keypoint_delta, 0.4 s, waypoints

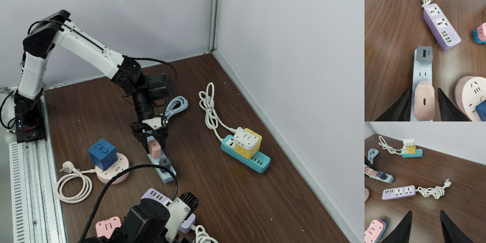R 1 708 336, 53 66 53, 71 0 -70, 51. L -80 836 678, 24 79 -57, -88 -8 -47, 50. Camera 896, 0 73 69, 100 0 0

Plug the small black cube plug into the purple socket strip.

R500500500497500503503500497 L497466505499501501508498505
